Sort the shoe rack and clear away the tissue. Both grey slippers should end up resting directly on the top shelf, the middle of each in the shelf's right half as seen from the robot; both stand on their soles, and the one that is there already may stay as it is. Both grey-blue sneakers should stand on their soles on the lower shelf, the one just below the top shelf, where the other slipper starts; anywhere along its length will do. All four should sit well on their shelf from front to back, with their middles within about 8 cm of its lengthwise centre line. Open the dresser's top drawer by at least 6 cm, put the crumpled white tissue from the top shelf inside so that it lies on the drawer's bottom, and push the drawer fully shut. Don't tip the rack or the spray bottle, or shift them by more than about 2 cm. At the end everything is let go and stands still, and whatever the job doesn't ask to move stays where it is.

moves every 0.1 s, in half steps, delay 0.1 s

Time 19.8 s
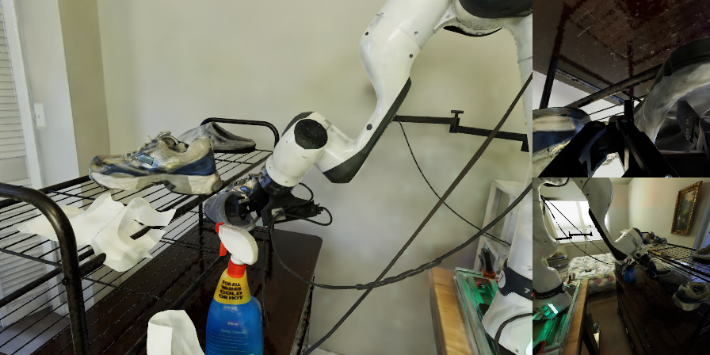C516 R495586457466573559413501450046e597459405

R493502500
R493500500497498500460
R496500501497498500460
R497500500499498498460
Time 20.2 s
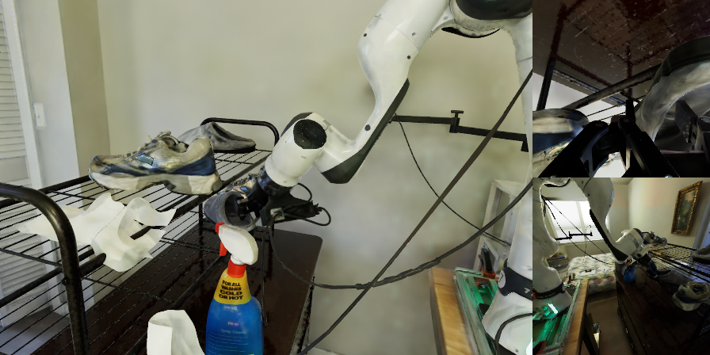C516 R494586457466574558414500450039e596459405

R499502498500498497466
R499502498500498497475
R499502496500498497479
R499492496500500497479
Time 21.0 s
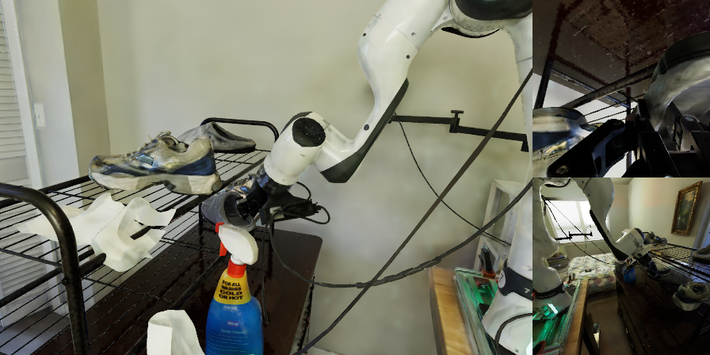C516 R494586457466574557414500449021e596459405

R548460467
R542462476
R534466485
R527472493
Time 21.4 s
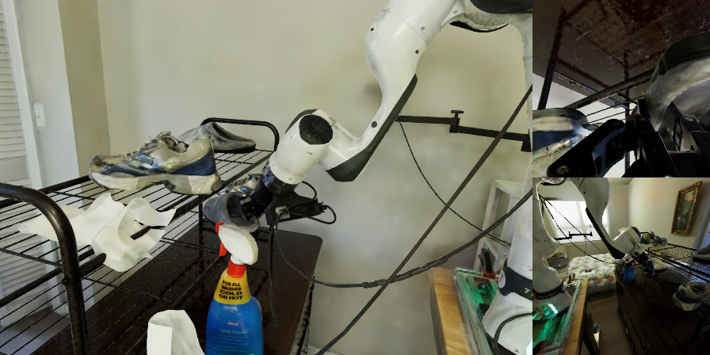C516 R497584453465575557415500448021e599457402

R522478496
R519480496
R518480497
R516480498
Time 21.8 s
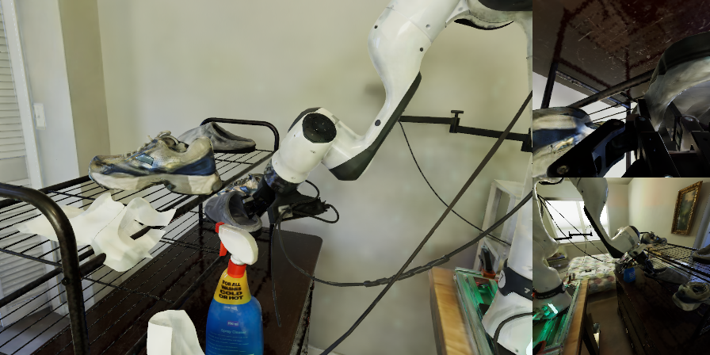C516 R498583452466574557414500448020e600456401

R512484499
R508490501
R504496502
hold
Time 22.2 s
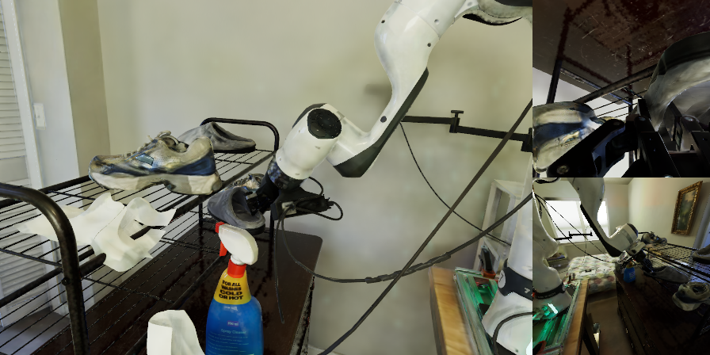C516 R500580452465574558414500449020e603454399

R498504504
R498504504
R497504502
R497506502
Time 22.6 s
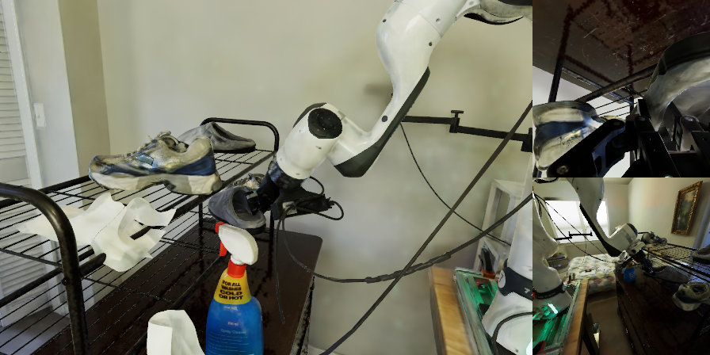C516 R500580452466574558414500449020e603454399

R497506502
R497506502
R497506502
R496504501
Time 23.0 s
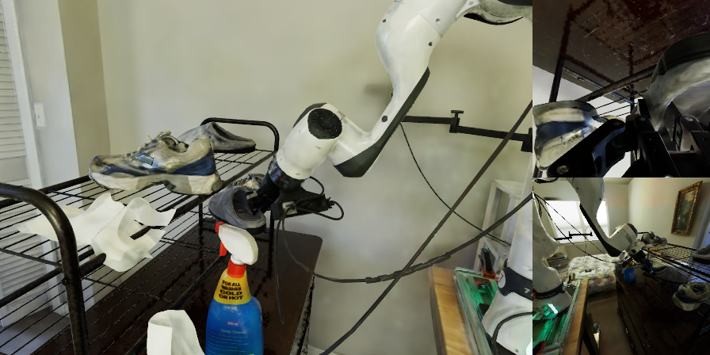C516 R500580452466574559414500449020e603454399

R496504501
R493500500
R494500502
R494498502
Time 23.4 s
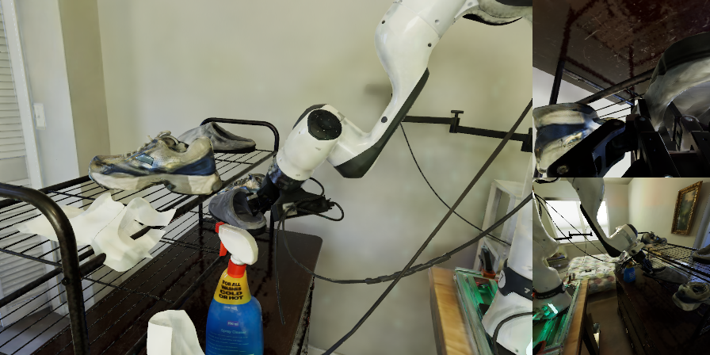C516 R500581452466574558414501449020e603454400

R496498501
hold
hold
hold
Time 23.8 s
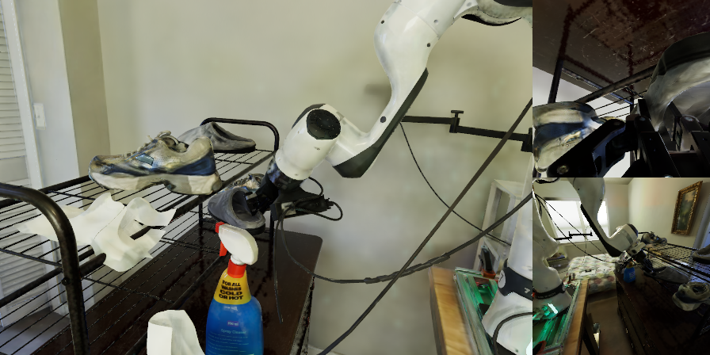C516 R500581452466574558414500449020e603455400

hold
R505494494497498500490
R512488489496494498490
R533474471492488496490
R555458457490482493490
R595442437487476490490
R629432422486472488490
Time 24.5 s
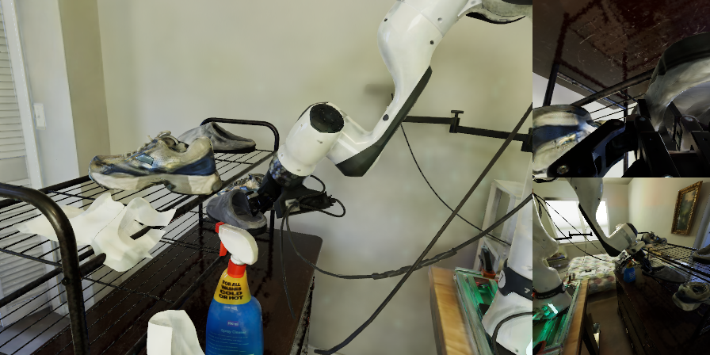C516 R501580449465577553417500445020e606453398

R658430410486472488490
R673432404488472487490
R665428410490474490490
R652422412492476493490
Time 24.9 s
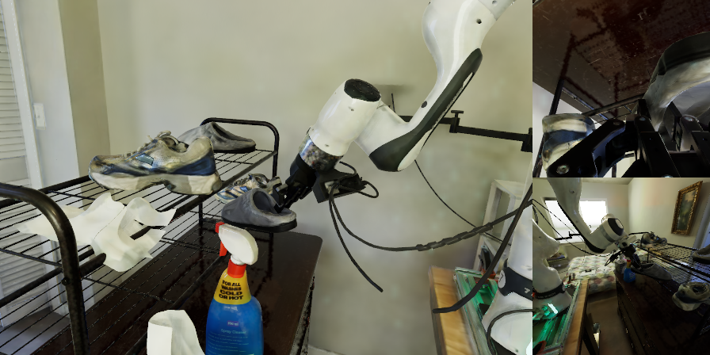C516 R518572438465584541425501434020e623448387

R623406421494478499490
R605396430496480501490
R580376443497484502490
R560362453498486504490
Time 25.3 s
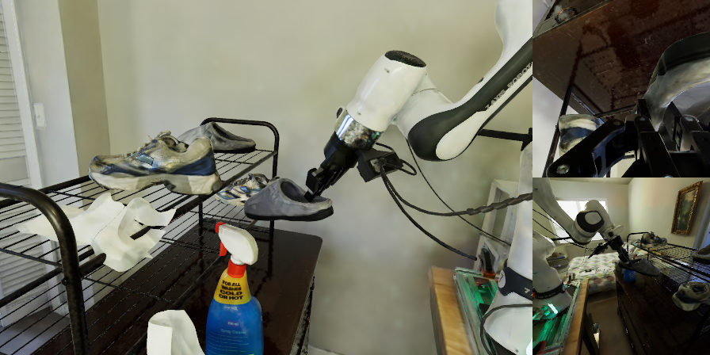C516 R533560430465586536431502428020e651449377

R541344465499486506490
R529334471499488508490e652582519
R512344483499488508490e606562526
R498362491498490507490
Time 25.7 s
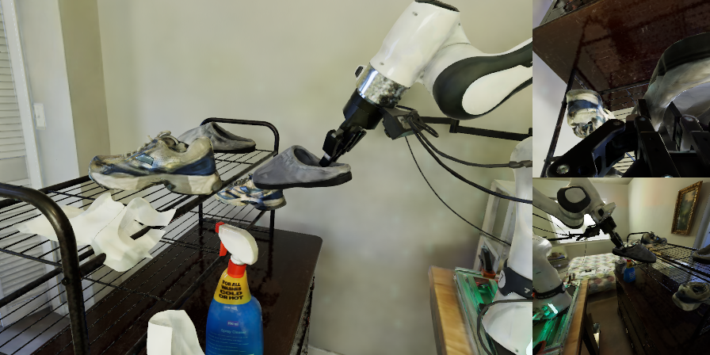C516 R538538427462585536434502425020e674458376

R480400500499490506490
R463430507500492503490
R438464517500492503490
R416486525500492503490
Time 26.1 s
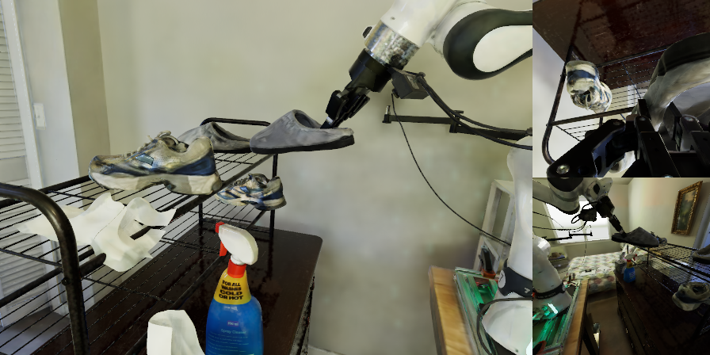C516 R536521427457583536436501423020e680461378

R383512540502492506490
R357530552503490508490
R339542562506492508490
R330548569508494507490
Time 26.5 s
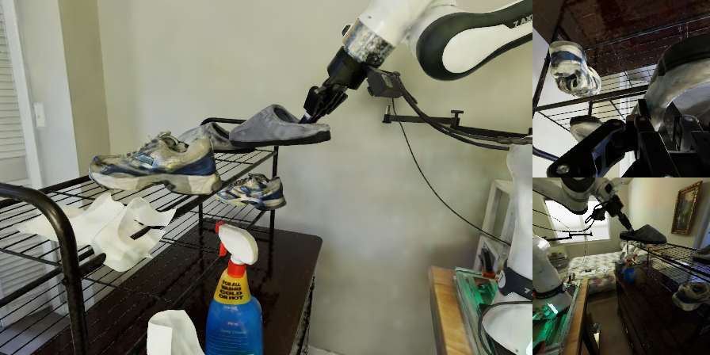C516 R523521431452580535440499420020e667455381

R324548576509496508490
R323546577510496510490
R324544578511496512490
R326542577510496513490
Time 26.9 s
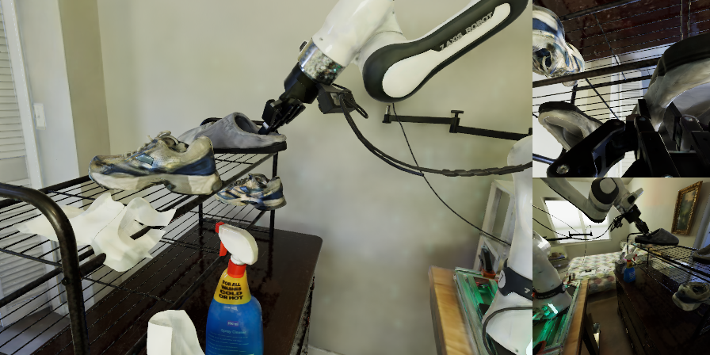C516 R500528440448577536443500418020e641447386

R343538570508498511490
R359532562508498511490
R393530550507498510490
R420526537504500509490
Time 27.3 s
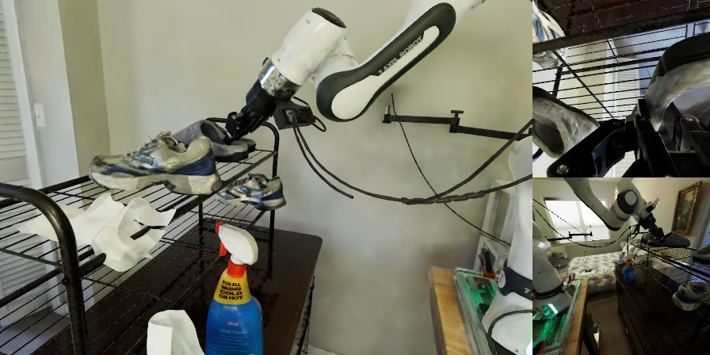C516 R480535448444574538445501417020e618449391

R449526528503500508490
R467524519503500508490
R480522513502500506490
R487520510
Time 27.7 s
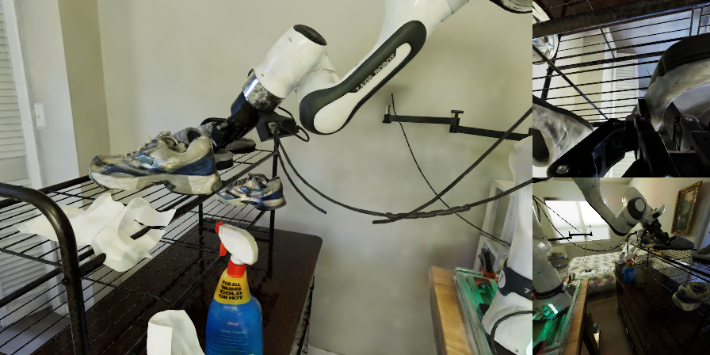C516 R473540451443572538445501416020e608451393

R490510507
R492504506
R495502504
R495502504
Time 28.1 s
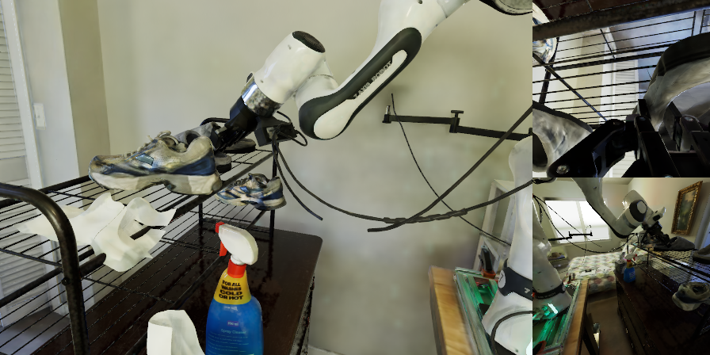C516 R472542452442572539445501416020e606452394

R495502504
R497502502
R497502502
hold
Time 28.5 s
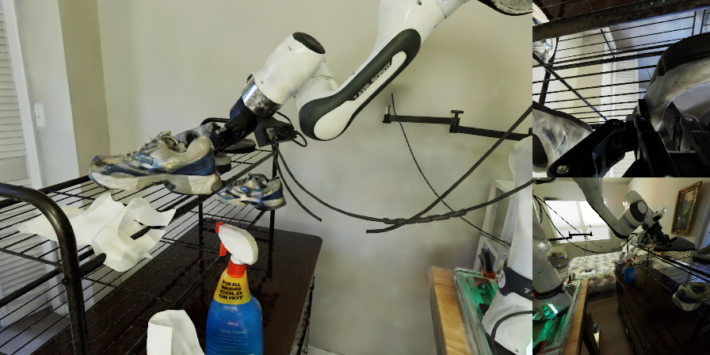C516 R472542452441571539445500416020e605452394

hold
hold
hold
hold
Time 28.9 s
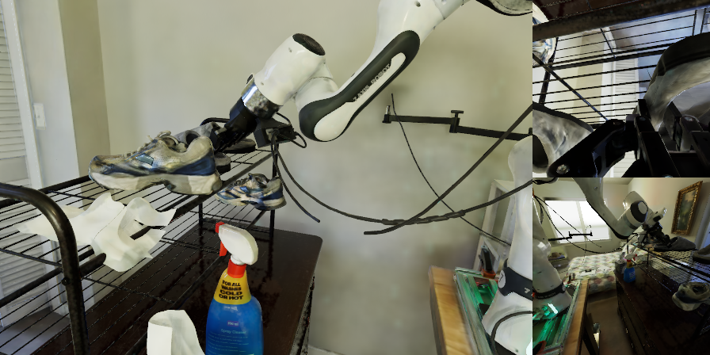C516 R471542453441571539445500416020e605452394

hold
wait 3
R500498500500500500526
R500498500500500500526
R500498500500500500526
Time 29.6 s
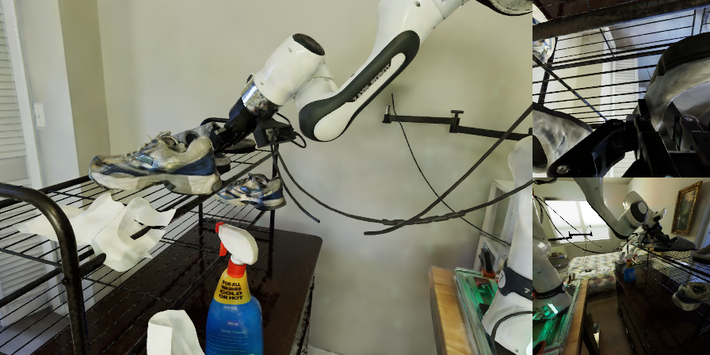C516 R471542452441571539445500416024e605452394

R502500499500500500517
R502502499500500500508
hold
R509494496
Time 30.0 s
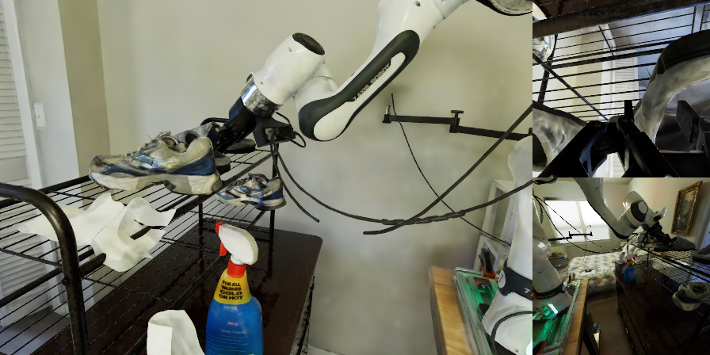C516 R471542452441571539445500416046e605452394

R517486490
R533466481
R550448470
R561436457
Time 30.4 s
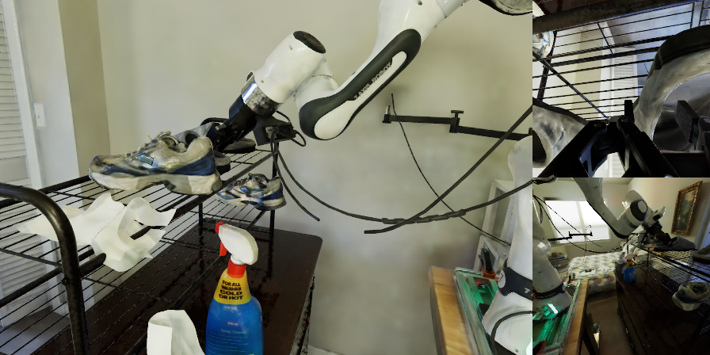C516 R471540452440570539446500416045e607452393

R566432448499498496500
R553434433500492493500
R537438423498486491500
R516436401497476490500
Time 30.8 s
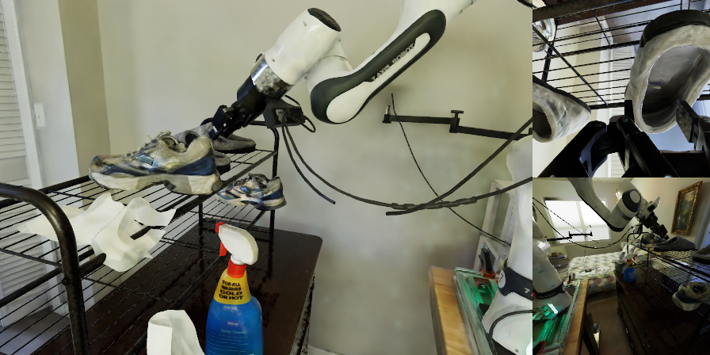C516 R475529446439569538446499416045e616449391

R500432386496470488500
R493436370498460487500
R492438362499454488500
R498454357500444490500
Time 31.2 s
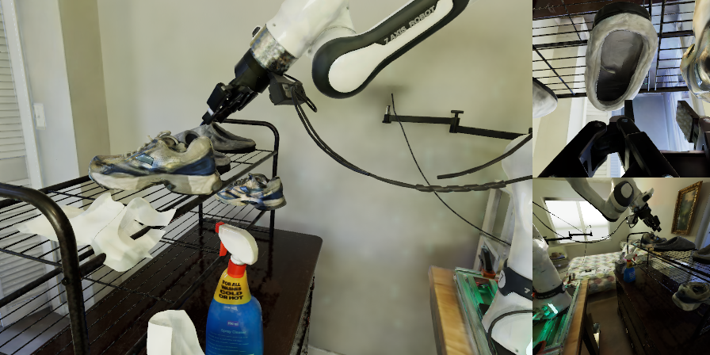C516 R473518429436572528459499409045e623447389

R505468356500440490500
R516488374501442492500
R523500390501446494500
R526510421501458494500
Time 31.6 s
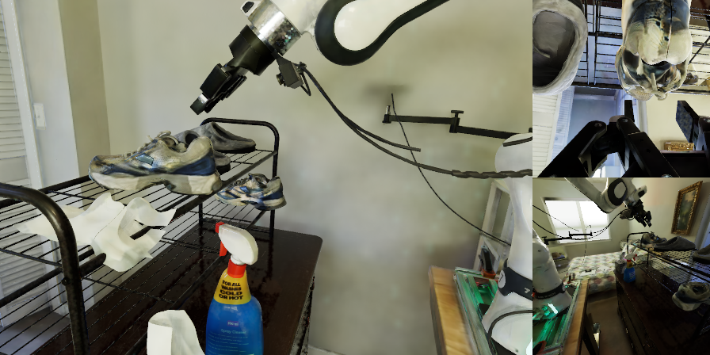C516 R471512408432573510485500401045e627447389

R528514444499466496500
R526512468499478496500
R524508482499486496500
R523506490499490496500
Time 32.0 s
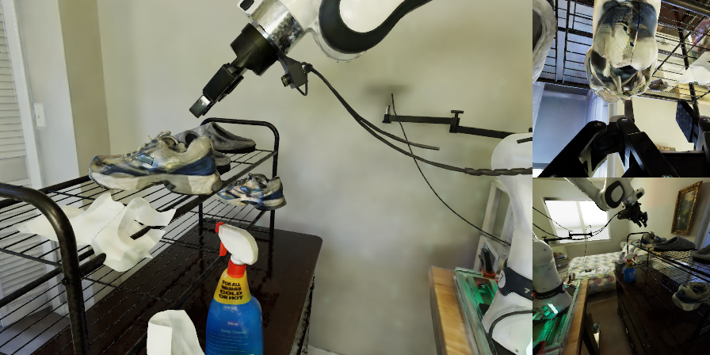C516 R471513400432574501499500400045e629447390

R521506492499492496500
R520506490498494497500
R520506490498494497500
R517504492
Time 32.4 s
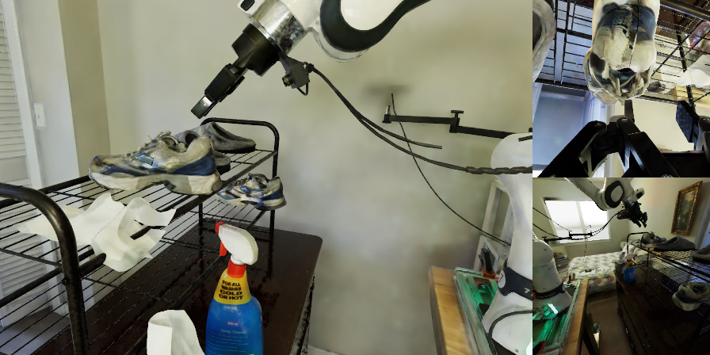C516 R472514400433574500500500400045e629447390

R514502495
R508500497
hold
hold
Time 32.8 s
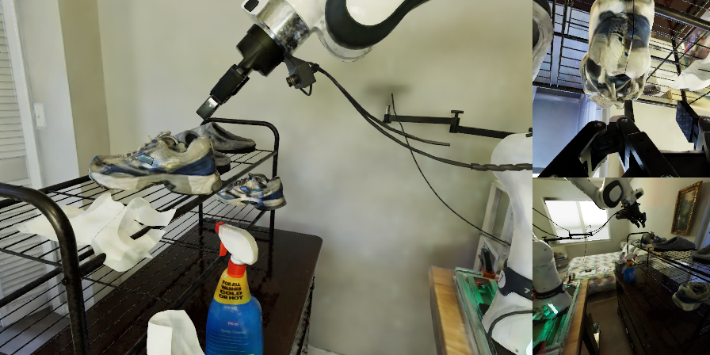C516 R474514399434575498503499400045e631447391

R496502501
R496500501
R497500502
R495500504
R495500504
R496500501
R496500501
R496500501
R488508501
R481516502
R461538501
R444552505
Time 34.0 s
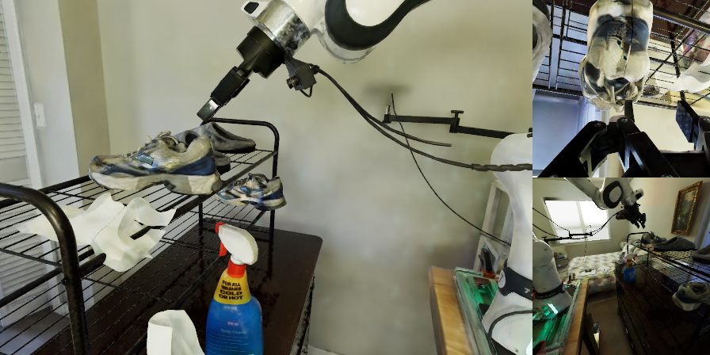C516 R474515399434575497503499400045e630447390

R432560506
R426562505505500504500
R430552507505502504500
R438544507505502504500
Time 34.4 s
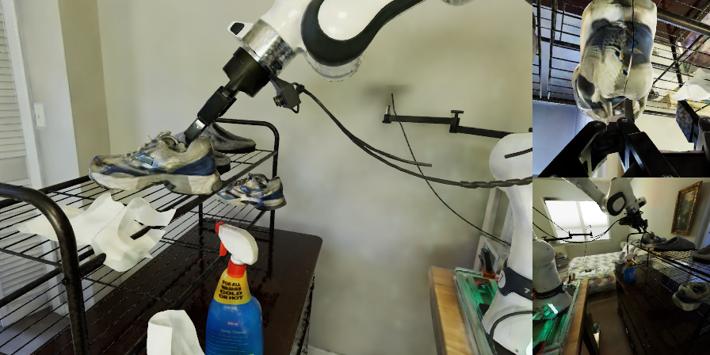C516 R468524398434575496503498400045e621448388

R448536507
R453528507
R458522507
R462516509
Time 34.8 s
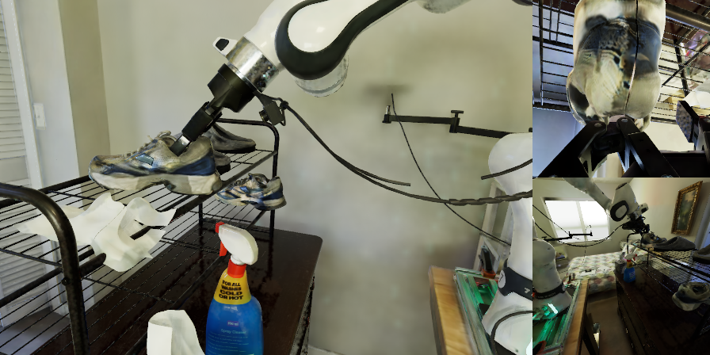C516 R462531398435576497503498400045e612449385

R470508507
R478504507
R484500505
R488496504
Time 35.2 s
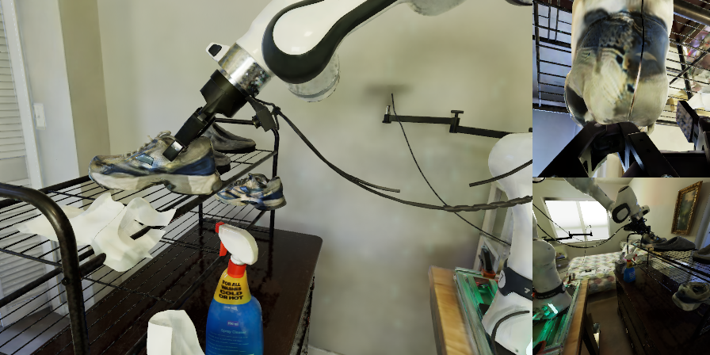C516 R459533398435576497503499400045e609450383

R489496506
R491496504
R491498504502500503460
R494500502501500502460
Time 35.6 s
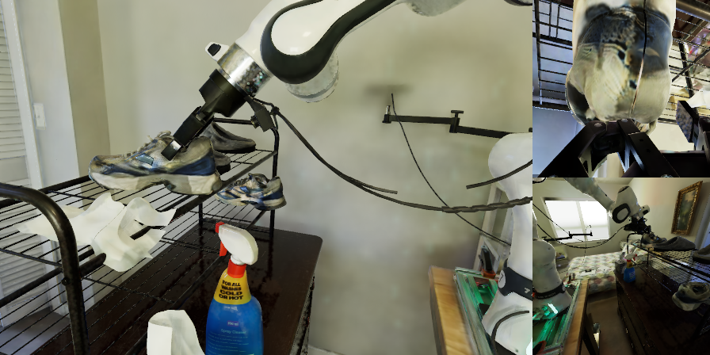C516 R458532399434575498503500400044e608450383

R496500501501500502460
R498500501500500500467
R500500500500500500476
R501500502500500500480
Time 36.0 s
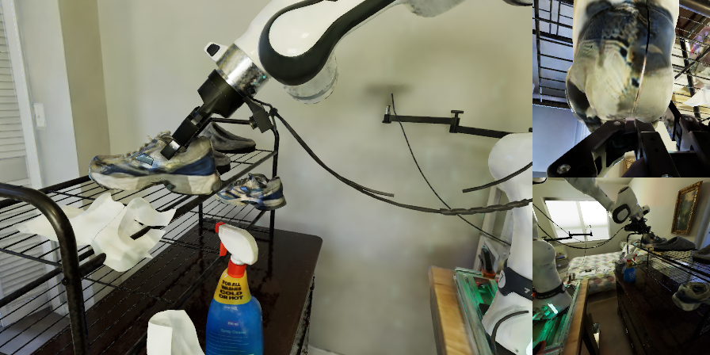C516 R458532399433574498503500400020e608450382

R501492502500500500480
R501482502500500500480
R510468500
R520452497
R526448498
R532446496
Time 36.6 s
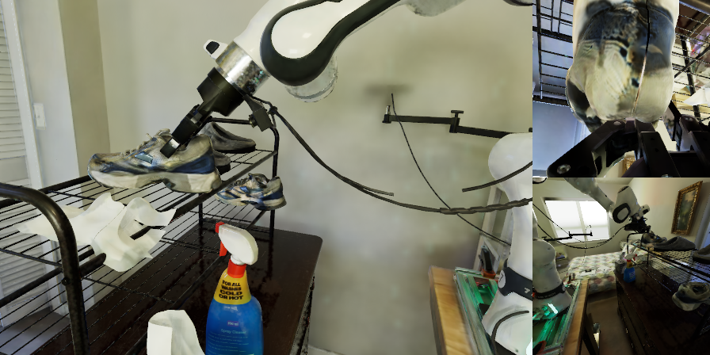C516 R457531399433574499503502400020e608450383

R532458499
R530472500
R526484501
R523490500
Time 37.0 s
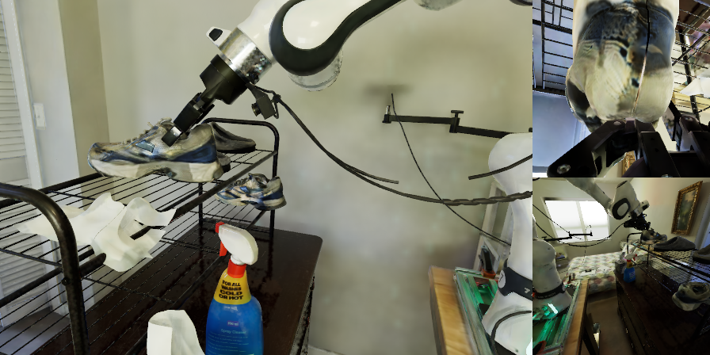C516 R459526398433574499503501400020e612449384

R520490500
R514492499
R508494501
hold
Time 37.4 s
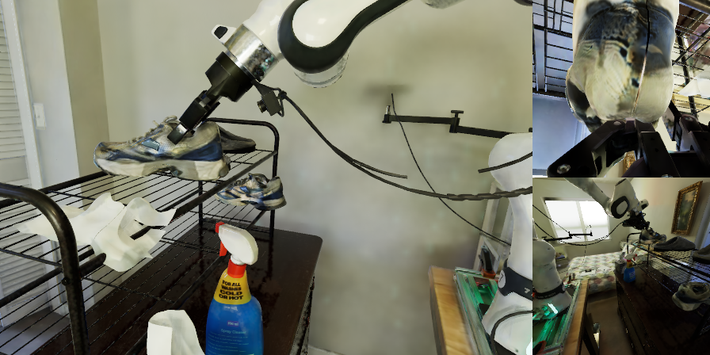C516 R461525398433574498503500400020e614449385

hold
R494502499
R494502499
R494502499
R494502499
R494502499
R494502499
R494502499
R494502499
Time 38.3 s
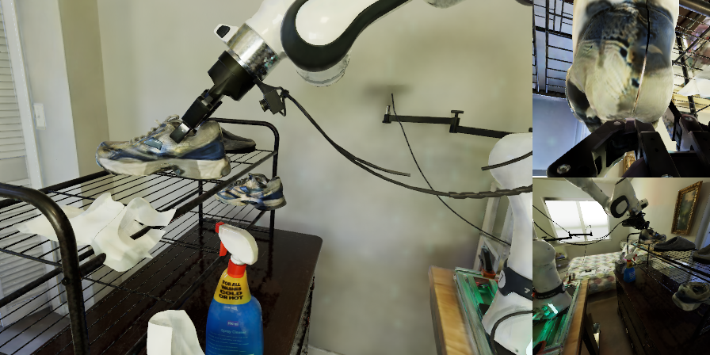C516 R462525399433575498503500400020e615449386

R494500499
R494498499
R496496501
R496494501
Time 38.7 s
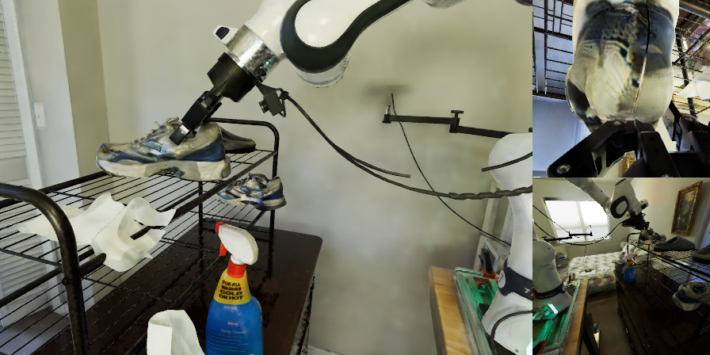C516 R462525398434575498503500400020e615449386

R496496501
R497498502
hold
hold
